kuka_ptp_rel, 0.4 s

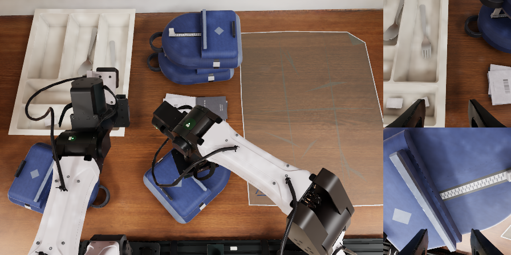R joints 53 117 100 -76 -3 29, 221 63 119, -9 0 -100, 40 -92 -4, 37. L joints 3 71 53 -27 0 0, 360 270 193, 69 4 -72, 6 -100 -1, 37. Camera 59 55 896, 32 3 -95, 5 -100 -2

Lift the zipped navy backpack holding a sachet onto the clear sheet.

R: PTP_REL {A1 2.22, A2 0.64, A3 1.30, A4 -0.79, A5 1.38, A6 -7.18}
R: GRIP(37.8)
L: PTP_REL {A1 0.04, A2 0.12, A3 0.09, A4 -0.02, A5 0.02, A6 0.03}
L: GRIP(37.2)
